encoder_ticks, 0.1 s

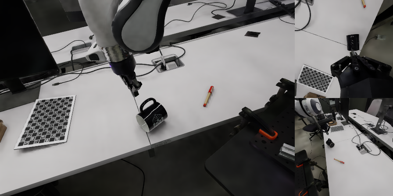R joints 10 32 21 -120 -30 143 -36, 490 279 174, 1 -13 -99, -100 1 -2, 0. Camera 49 470 572, 66 -35 -67, -57 -81 -13
2161,2408,2287,688,1709,3680,1641,0

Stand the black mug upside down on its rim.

2153,2406,2290,682,1713,3690,1634,40
